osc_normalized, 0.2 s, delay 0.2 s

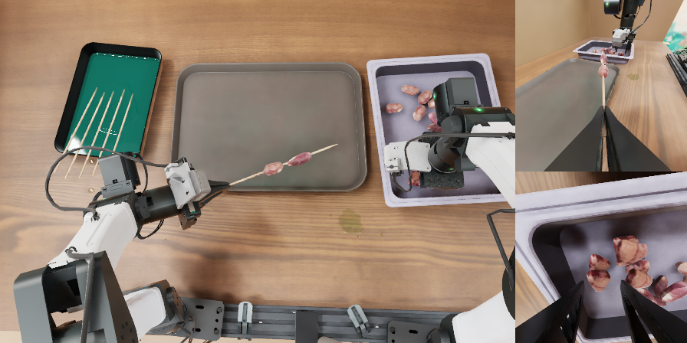R 320 -219 51, 4 -4 -100, 100 5 4, 48. L 236 172 104, 43 -84 -33, -89 -45 0, 3. Camera 32 53 880, 29 7 -95, 11 -99 -4

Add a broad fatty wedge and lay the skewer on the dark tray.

[-0.001, 0.001, 0.004, 0.001, -0.003, 0.010, -0.03, 0.000, 0.000, 0.000, 0.000, 0.000, 0.000, 1.00]
